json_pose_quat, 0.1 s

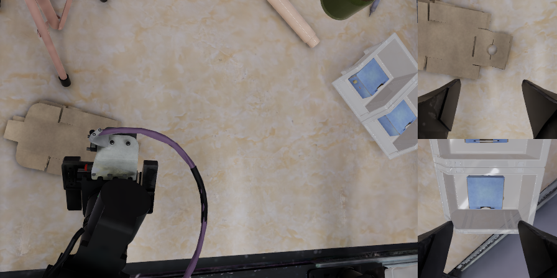R 401 -459 149, 27 25 -93, 65 -76 -2, 83. L 270 226 119, 63 -3 -78, -5 -100 0, 80. Camera 302 199 703, 5 -24 -97, -1 -97 24
{"right": {"position": [0.401, -0.459, 0.149], "rotation": [0.072, -0.923, -0.337, -0.172], "gripper": 0.083}, "left": {"position": [0.270, 0.226, 0.119], "rotation": [0.008, 0.942, -0.026, 0.334], "gripper": 0.080}}

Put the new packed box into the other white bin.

{"done": true}
